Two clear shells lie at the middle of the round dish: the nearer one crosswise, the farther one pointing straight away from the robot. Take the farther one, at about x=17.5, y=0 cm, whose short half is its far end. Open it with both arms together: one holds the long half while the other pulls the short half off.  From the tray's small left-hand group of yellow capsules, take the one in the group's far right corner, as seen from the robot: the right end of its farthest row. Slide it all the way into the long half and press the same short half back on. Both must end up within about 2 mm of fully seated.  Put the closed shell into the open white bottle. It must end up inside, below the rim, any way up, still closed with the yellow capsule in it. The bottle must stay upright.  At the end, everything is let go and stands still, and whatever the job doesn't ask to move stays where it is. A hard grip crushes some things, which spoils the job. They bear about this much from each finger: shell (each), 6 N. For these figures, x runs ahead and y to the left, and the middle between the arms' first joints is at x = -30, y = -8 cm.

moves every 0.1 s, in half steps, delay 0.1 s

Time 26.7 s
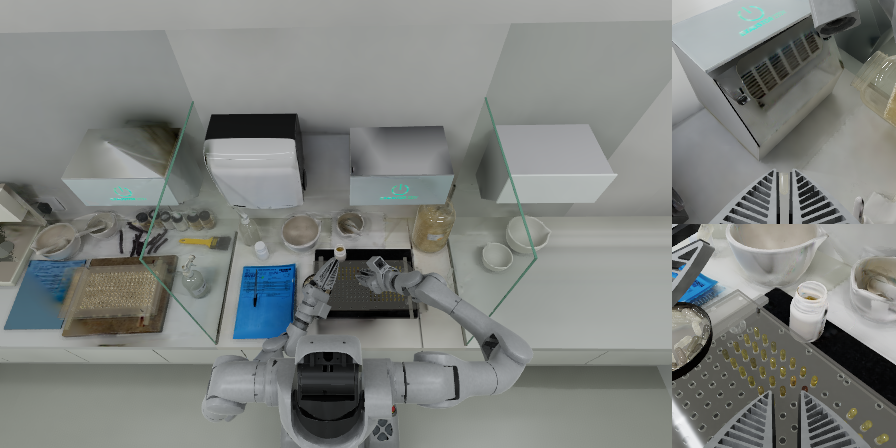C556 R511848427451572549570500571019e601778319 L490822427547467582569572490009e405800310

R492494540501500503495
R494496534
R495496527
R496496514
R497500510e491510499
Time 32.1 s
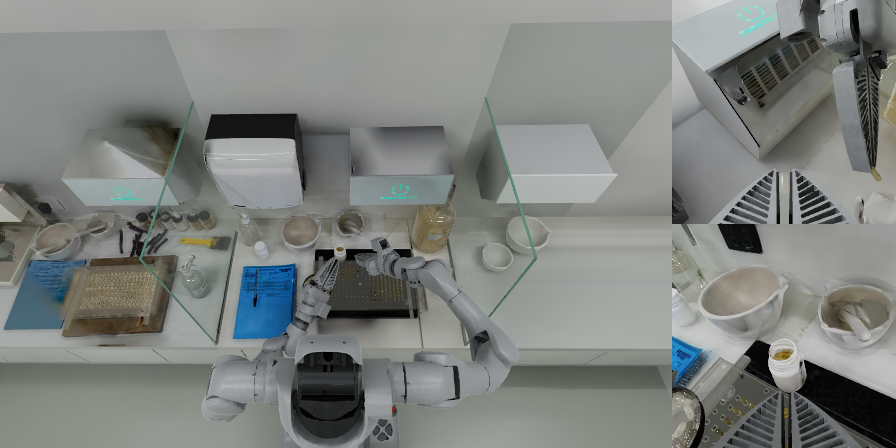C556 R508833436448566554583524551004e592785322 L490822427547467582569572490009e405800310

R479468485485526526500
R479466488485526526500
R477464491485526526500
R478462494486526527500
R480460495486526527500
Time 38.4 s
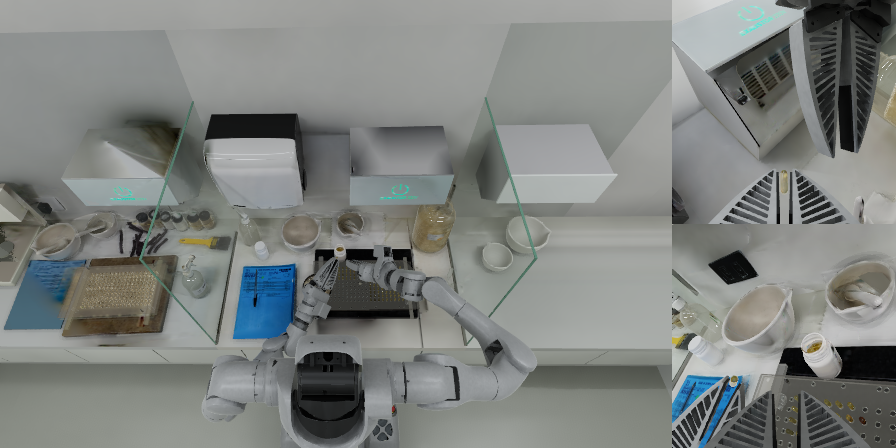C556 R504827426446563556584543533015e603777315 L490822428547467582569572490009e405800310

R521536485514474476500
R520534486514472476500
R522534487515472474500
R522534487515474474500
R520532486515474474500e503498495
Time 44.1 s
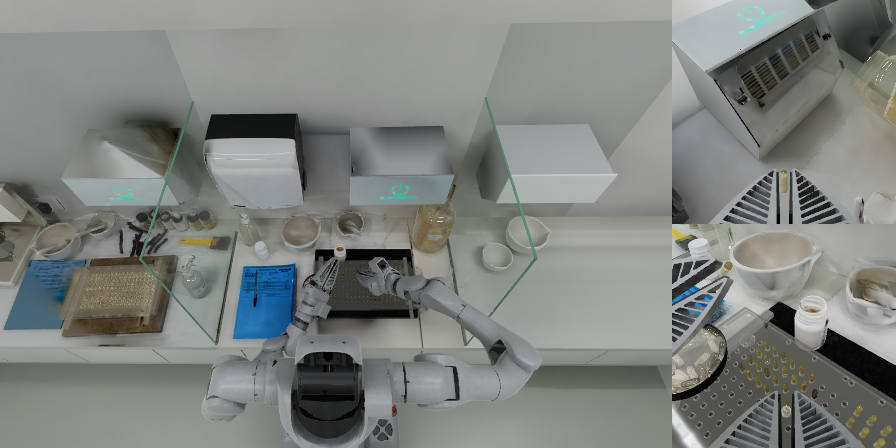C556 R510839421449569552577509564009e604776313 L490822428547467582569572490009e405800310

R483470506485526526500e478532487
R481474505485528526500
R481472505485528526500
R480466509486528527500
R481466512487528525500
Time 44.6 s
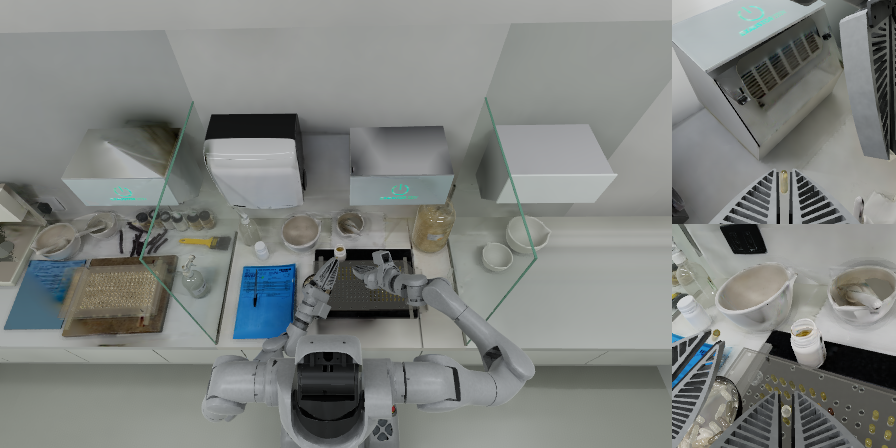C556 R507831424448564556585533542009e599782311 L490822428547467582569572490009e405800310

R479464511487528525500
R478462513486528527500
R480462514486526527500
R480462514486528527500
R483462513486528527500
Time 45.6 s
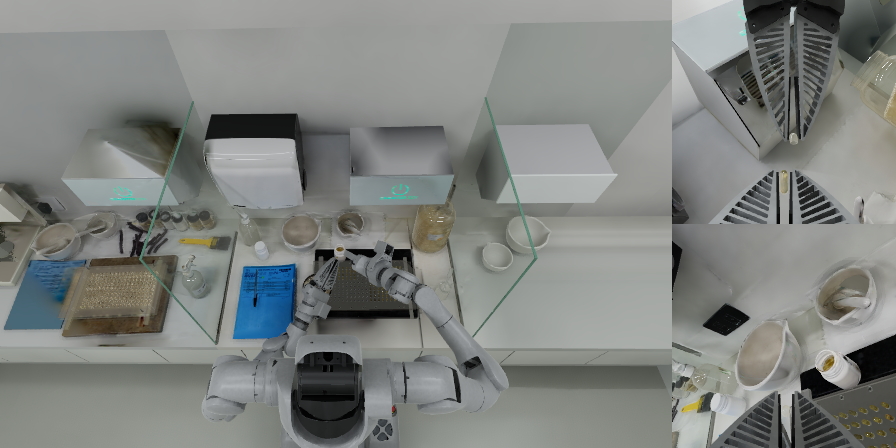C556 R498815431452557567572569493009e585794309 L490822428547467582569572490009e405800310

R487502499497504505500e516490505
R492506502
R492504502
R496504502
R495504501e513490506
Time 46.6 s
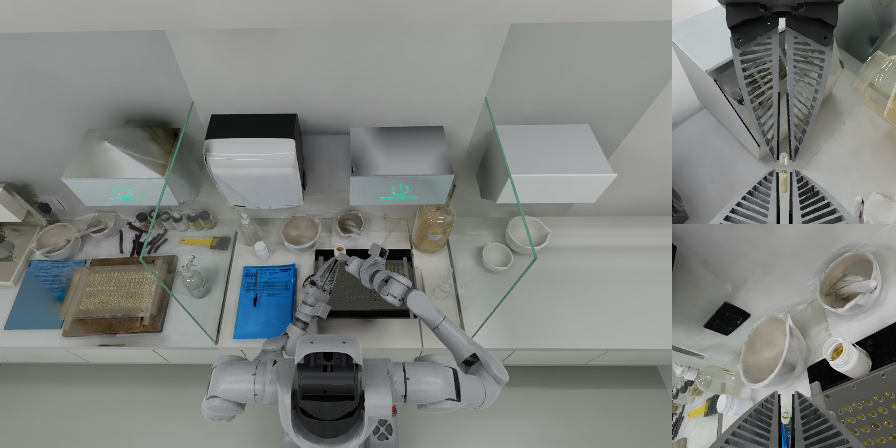C556 R494818430452557566571570491009e587793310 L490822428547467582569572490009e405800310

Re511492504
R502496504
R498496499
R497498498
hold
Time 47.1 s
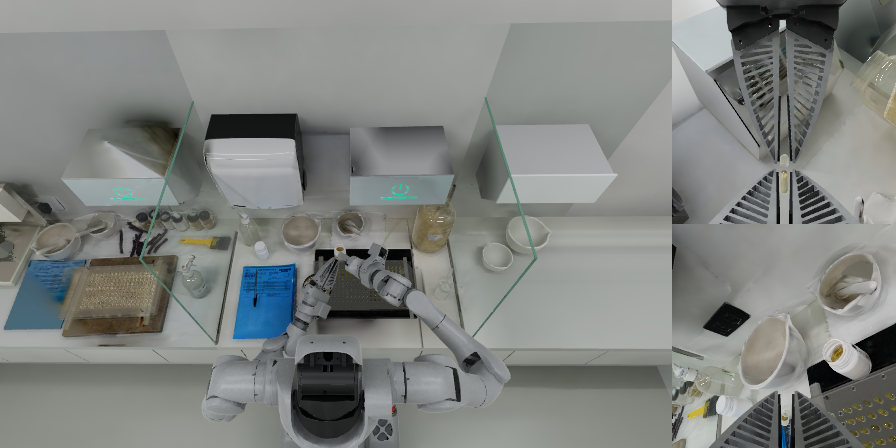C556 R494818430452557567571570491009e588793311 L490822428547467582569572490009e405800310

hold
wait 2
R498502499499500502500
R497504498500500504500
R498506499
R500506500
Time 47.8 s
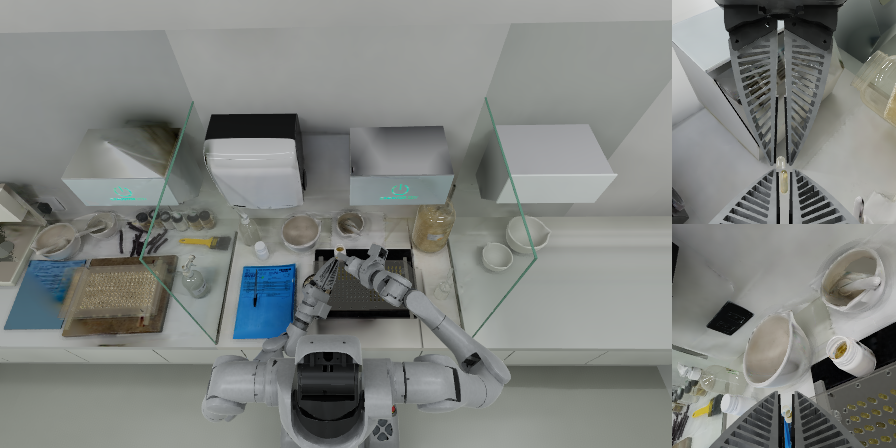C556 R493818430450556566569572491009e588792310 L490822428547467582569572490009e405800310

R501502503e512490507
R499504502e514488508
R500498504
hold
R499500502
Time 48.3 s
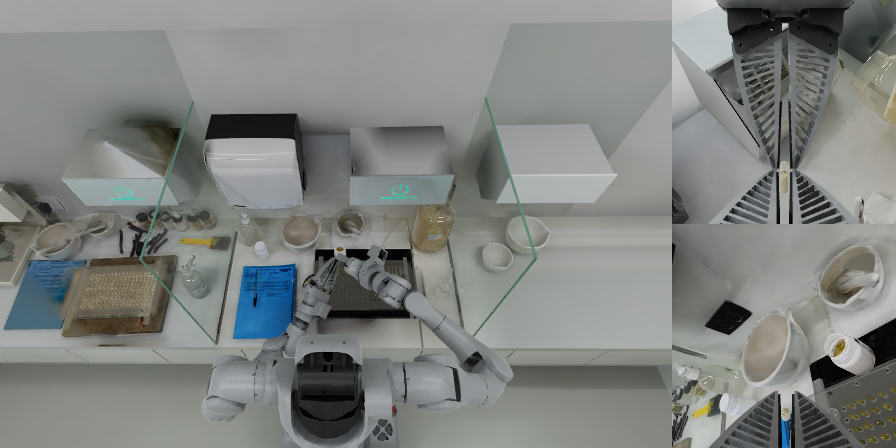C556 R493819430451556567569572491009e590791310 L490822428547467582569572490009e405800310

hold
R499502502e509492508
R499502502e511490509
R501498503
hold
hold
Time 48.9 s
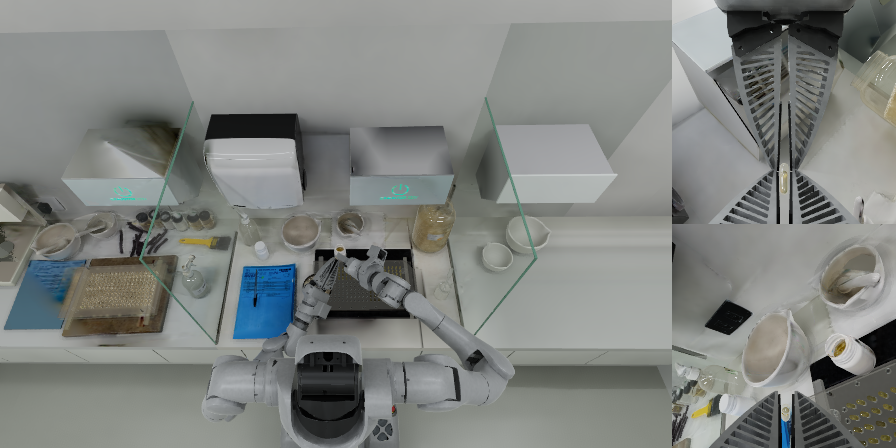C556 R492819430451556567569572491009e591790311 L490822428547467582569572490009e405800310

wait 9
R500502500
hold
R500502500
R499502502e511490509
R497502501e511488509
hold
hold
R499500502
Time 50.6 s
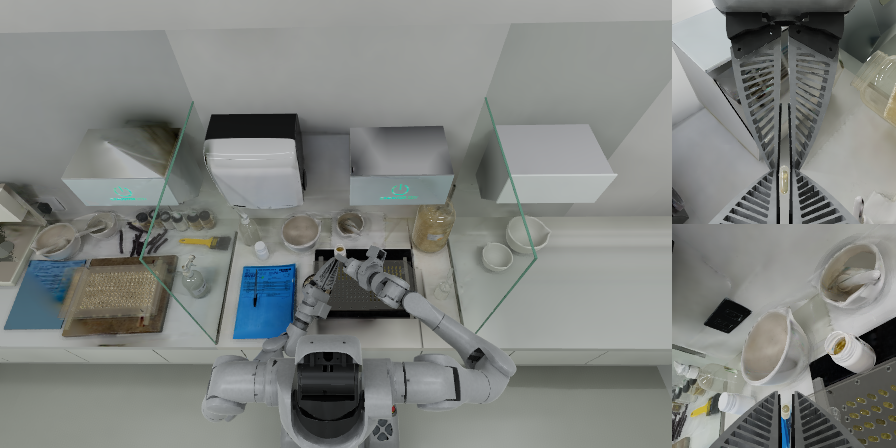C556 R492820429451556567569572491009e592789312 L490822428547467582569572490009e405800310

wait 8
R502498501
hold
R502498501
R501498503
hold
Re506492506
Re507494504
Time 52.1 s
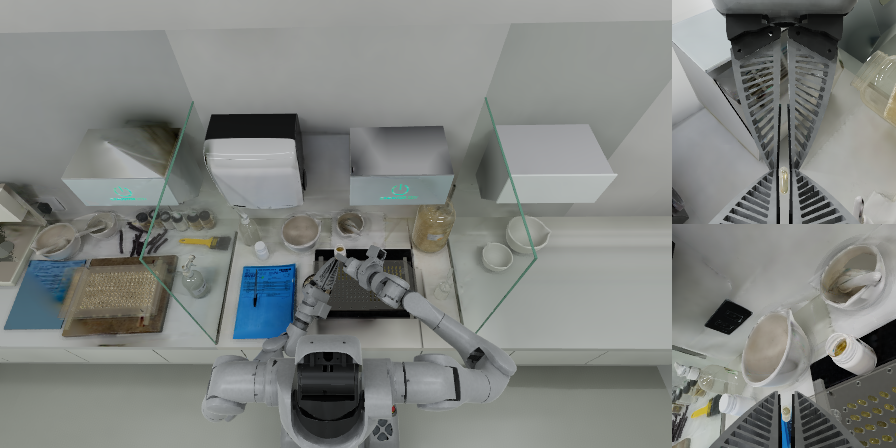C556 R492820430451556567569572491009e592789313 L490822428547467582569572490009e405800310

hold
hold
hold
L500500500500500500511
L500500500500500500511
L500500500500500500507
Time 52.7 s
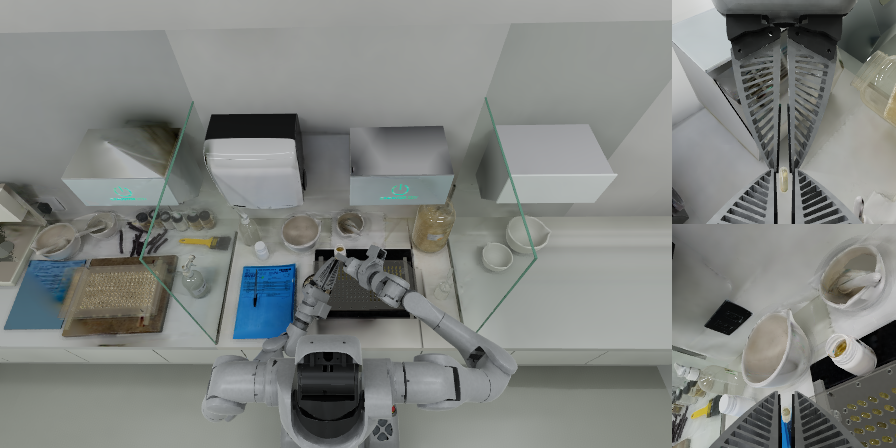C556 R492819430451556567569572491009e593788313 L490822428547467582569572490019e405800310

hold
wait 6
L489508498
L481516496
L463516480
L451510461
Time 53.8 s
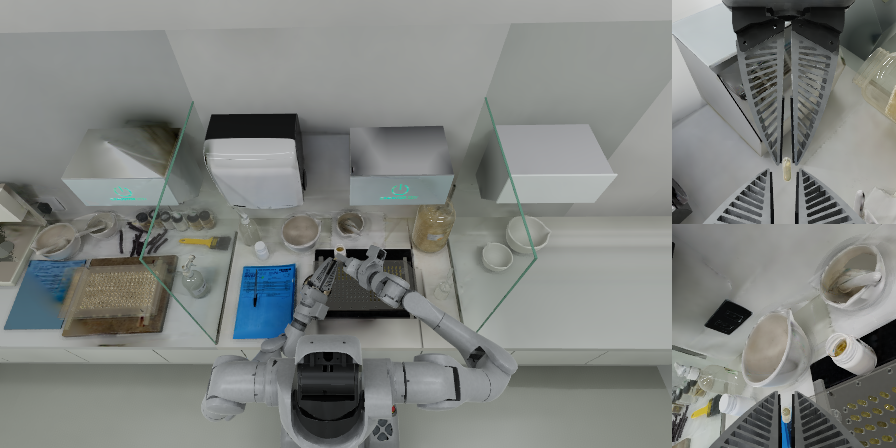C556 R492820430451556567569572491009e593787314 L486824426547466582569572490019e404799308

L462508470
R504506505503492490500e513484517 L466498468e483496459
R507512509506486483500e517476529 L458486458e476492443
R514512520510480476500 L469494451
R515514525512478472500 L480500460
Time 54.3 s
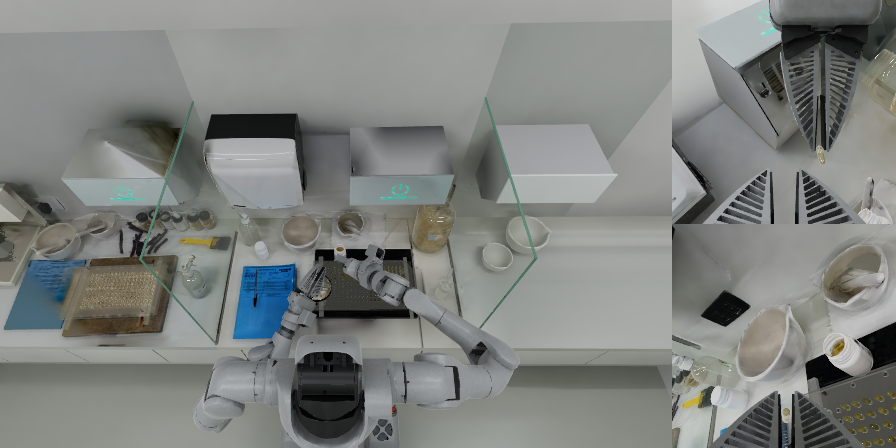C556 R492822431450559564576565499009e595785318 L475822418547466582569572490019e398797301

R517516526513476471500 L489500479
R515514525513476471500 L495500492
R517514526511476469500
R515514525511476469500 Le510506487
R514512527513476471500 Le513508487
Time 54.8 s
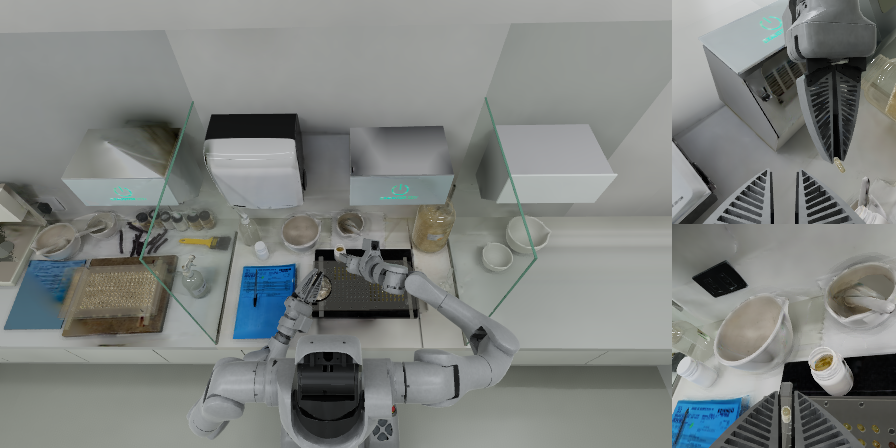C556 R495828435453565559587543522009e595780327 L473821416547466582569572490019e396796297

R512512526512476472500 L505506496
R513512524512476472500 L501506498
R513512524513476471500
R509506517509484482500
R507504516507486485500
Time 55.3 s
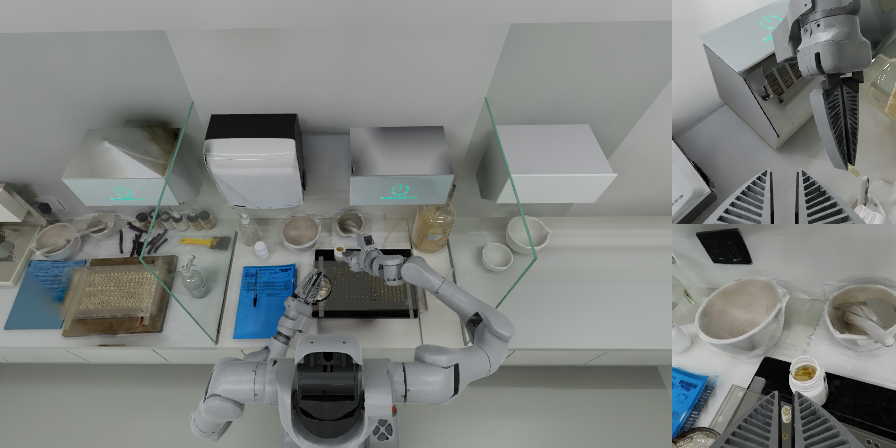C556 R498832440457570556588520543009e593777336 L474822415547466582569572490019e397797296

R510510515506486483500
R507510516507486481500 Le511506490
R504502512506492490500 Le511506490
R504502509505492491500
R508506510504492489500
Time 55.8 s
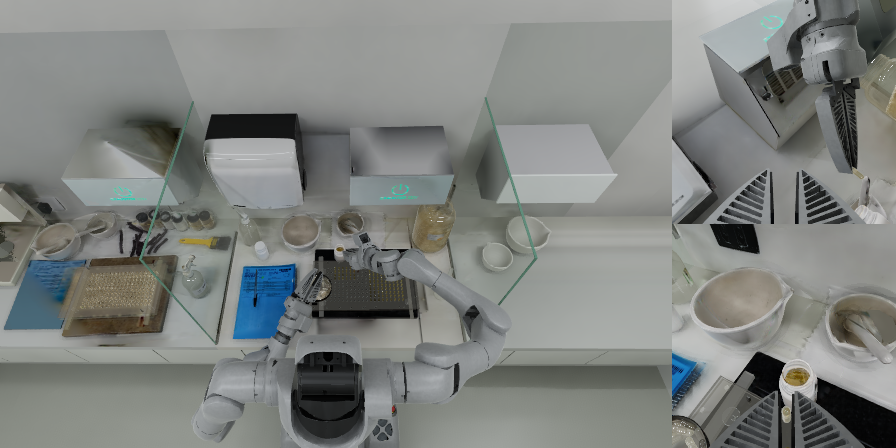C556 R499833442459572555586510551009e592775339 L474822415547467582569572490019e398797295

R507506511504492489500
R505506510504492489500
R505508510504490489500
R505504508503494490500
R505500508
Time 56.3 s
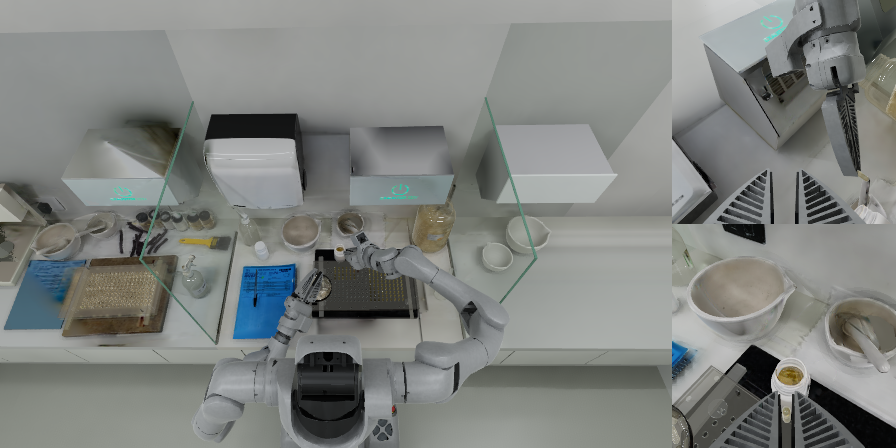C556 R500835443461574555582501557009e591774342 L474822415547467582569572490019e398797295

R504500505
R503502502
R503502502
R503502502
R503502502
hold
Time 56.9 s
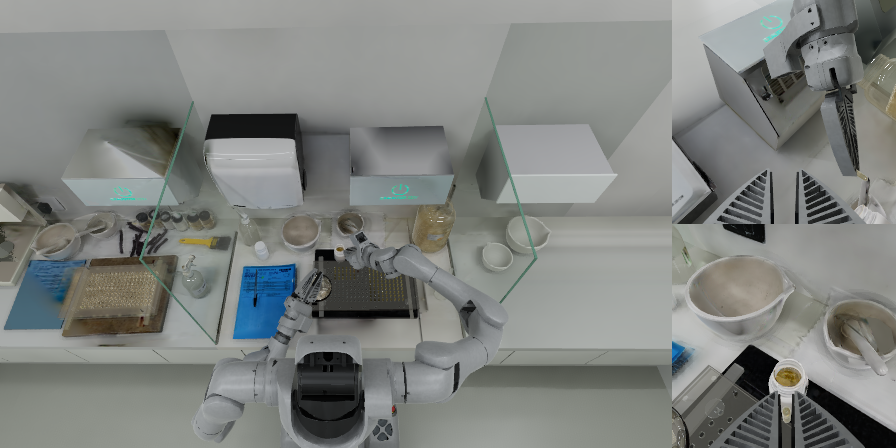C556 R500835444462574555582500557009e589774343 L474822415547467582569572490019e398797295

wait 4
R492502514
R482506526
R469506540
R464506544
R465504539
R474500524
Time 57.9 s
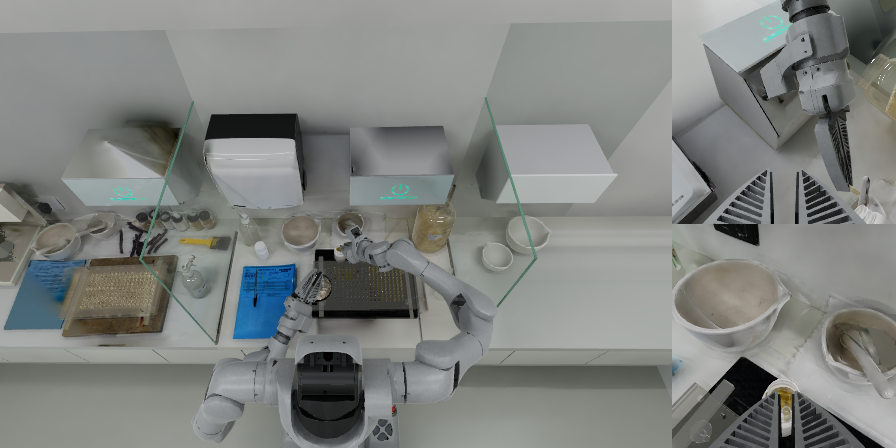C556 R495838453463575555583499556009e584775348 L474822415547467582569572490019e398797295

R483508513
R490518508
R489520507
R490514505
R492512502
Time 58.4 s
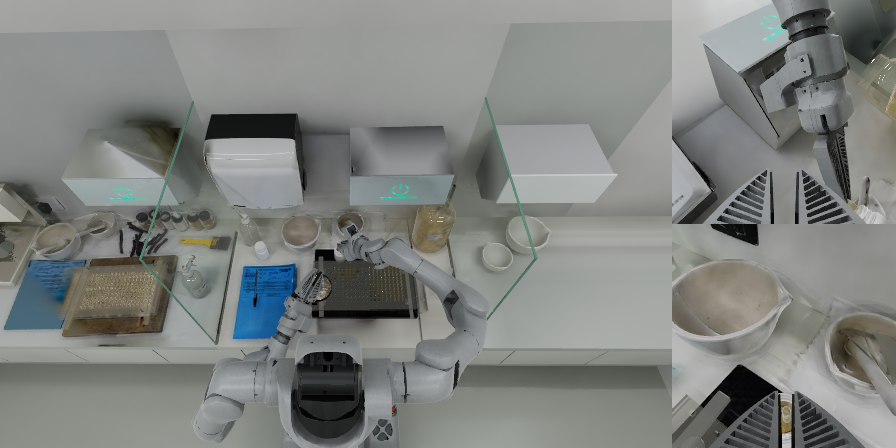C556 R493841455463575555582499557009e580776350 L474822415547467582569572490019e398797295

R496512500
R495512497
R495512497
R495512497
R495512497
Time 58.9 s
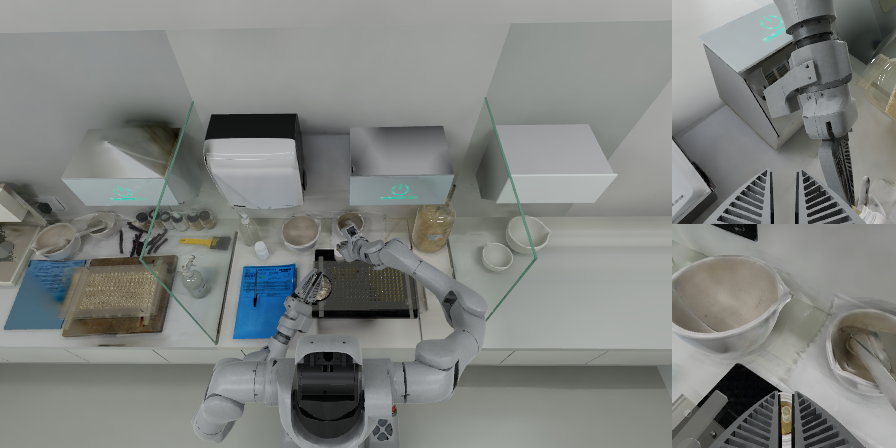C556 R493844456463574556582499557009e579777350 L474822415547467582569572490019e398797295

R495510497
R495504497499498502506
R495502497499498502506
R497500498e497508493
Re497508493
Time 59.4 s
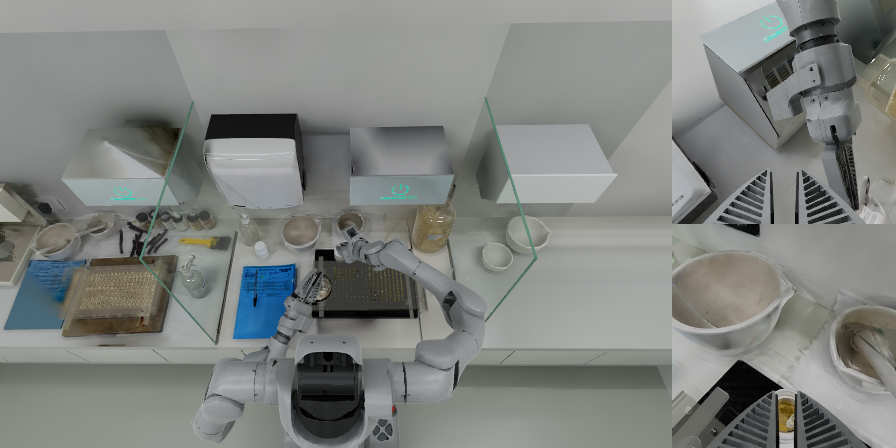C556 R493845456462574555582499557014e579777349 L474822415547467582569572490019e398797295

R494504494
R498500496
hold
hold
hold
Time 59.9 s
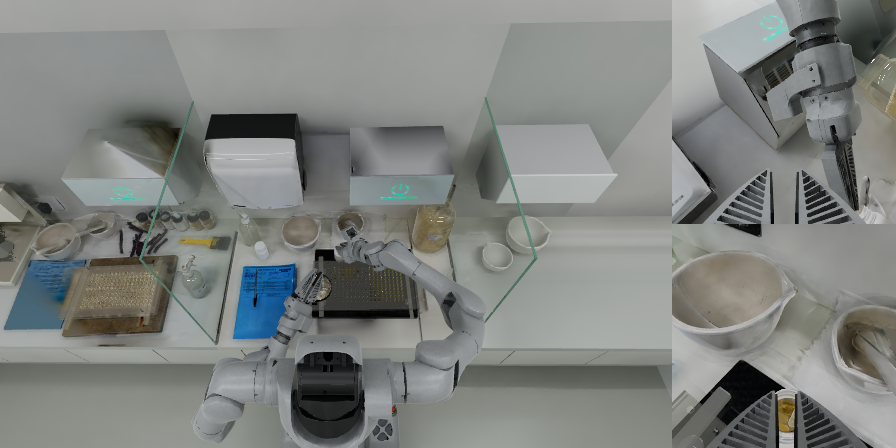C556 R492845455462574555582500557014e579778349 L474822415547467582569572490019e398797295

hold
R502490501
R502478501
R505460496
R509446493
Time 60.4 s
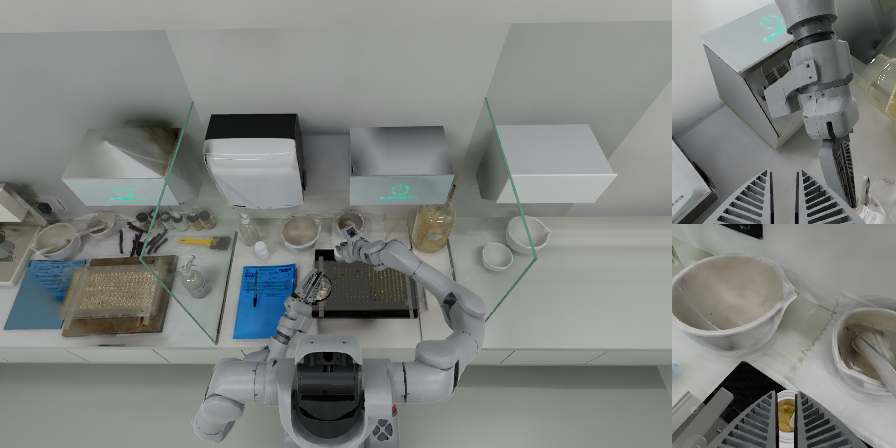C556 R492842454461575554582500558014e580777349 L474822415547467582569572490019e398797295

R520448479
R531456465
R531472465500502500537
R527484470500502500537
R515494483500500500521
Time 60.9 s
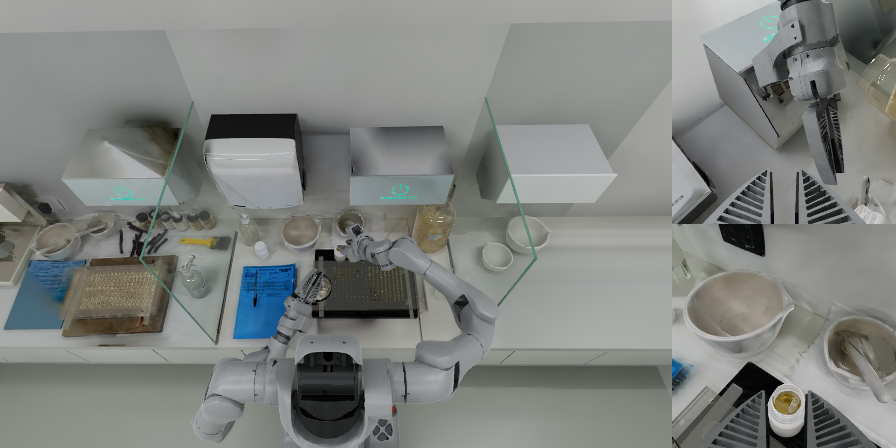C556 R497831448461574555582500557047e586775347 L474822415547467582569572490019e398797295

R509500493
Re494506499
Re493508500
R498504496
R497502498
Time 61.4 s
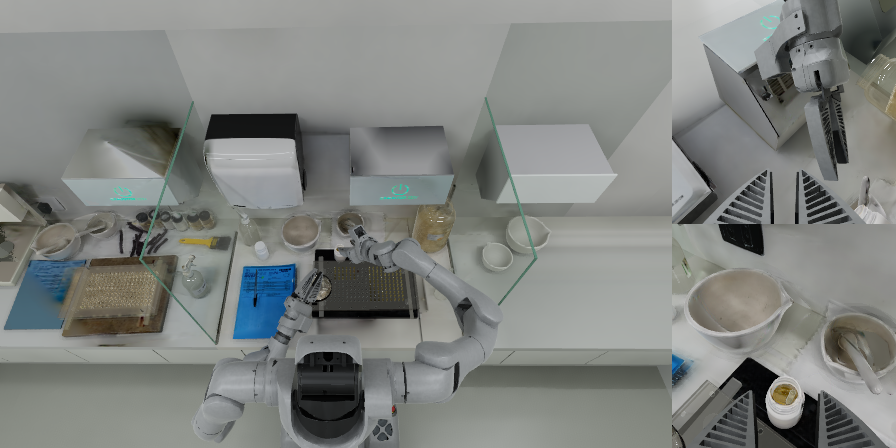C556 R498831447461574555582500557050e587775345 L474822415547467582569572490019e398797295

hold
hold
hold
hold
hold
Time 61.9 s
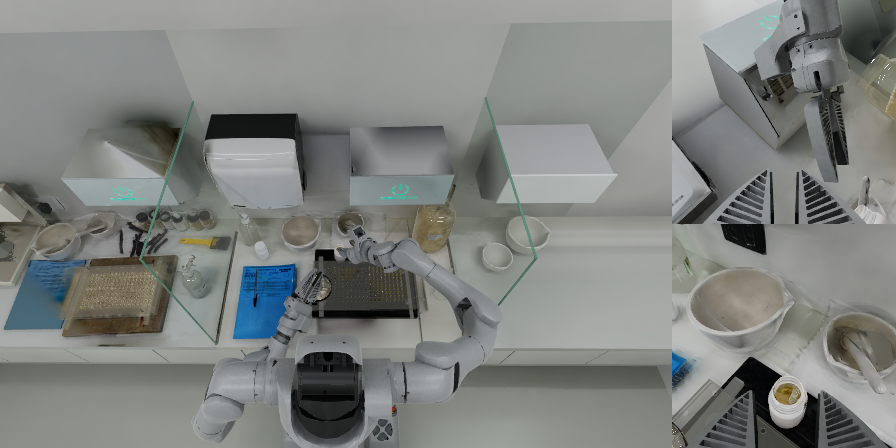C556 R498831447461574555582500558050e587775345 L474822415547467582569572490019e398797295

hold
hold
hold
hold
hold
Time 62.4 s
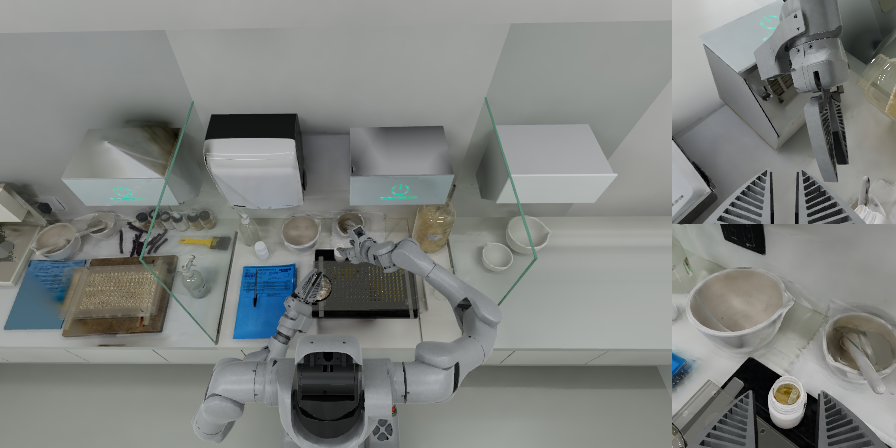C556 R498831447461574555582500557050e587775345 L474822415547467582569572490020e398797295

hold
hold
hold
hold
hold
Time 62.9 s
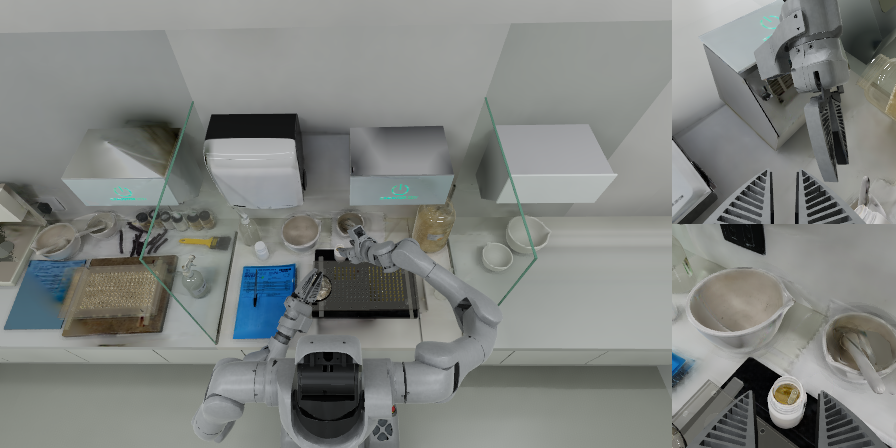C556 R498831447461574555582500557050e587775345 L474822415547467582569572490020e398797295

done
